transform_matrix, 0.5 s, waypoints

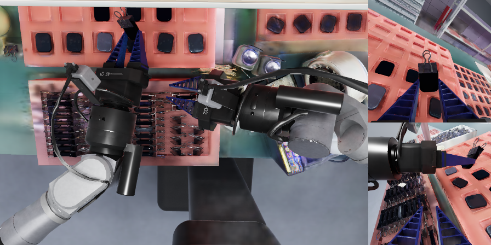R 297 118 190, 11 92 -37, 94 -22 -27, 25. L 413 200 197, 95 -15 -28, 2 -85 52, 34. Camera 368 92 788, -22 0 -97, 1 -100 0
right matrix: 0.326 0.939 0.107 0.297 0.323 -0.217 0.921 0.118 0.888 -0.266 -0.374 0.190; gripper: 0.025
left matrix: 0.318 0.022 0.948 0.413 0.498 -0.854 -0.148 0.200 0.807 0.519 -0.283 0.197; gripper: 0.034

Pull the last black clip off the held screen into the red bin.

right matrix: 0.633 0.680 0.371 0.421 -0.141 -0.371 0.918 0.156 0.762 -0.633 -0.139 0.222; gripper: 0.026
left matrix: 0.318 0.022 0.948 0.412 0.499 -0.854 -0.147 0.200 0.806 0.520 -0.282 0.197; gripper: 0.020
